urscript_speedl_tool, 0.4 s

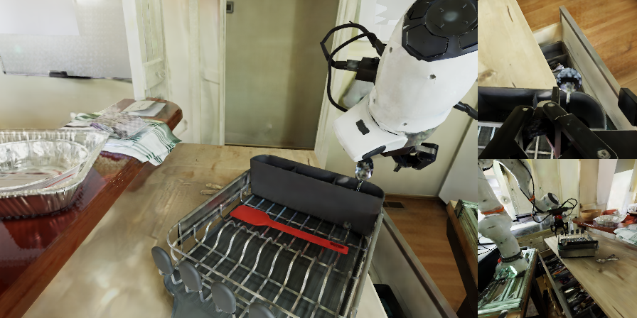R 279 228 477, 31 69 66, 88 5 -47, 60. Camera 456, 2 44 90, 100 -4 0

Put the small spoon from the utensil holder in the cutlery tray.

speedl(in_tool([-0.001, 0.001, 0.001, 0.00, 0.01, 0.00]), a=5)
rq_move(73)
